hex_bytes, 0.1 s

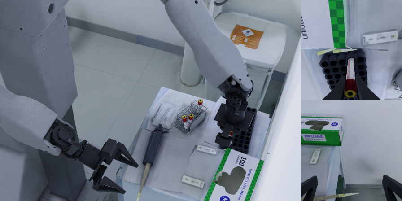R -63 1111 691, 86 38 -33, -36 1 -93, 89. L 250 1159 880, 3 100 6, -90 0 43, 15. Base. Camera 1248, 0 75 66, 100 0 0

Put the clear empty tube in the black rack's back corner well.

8008008008008008000097FA7FD819800800800E51800800800
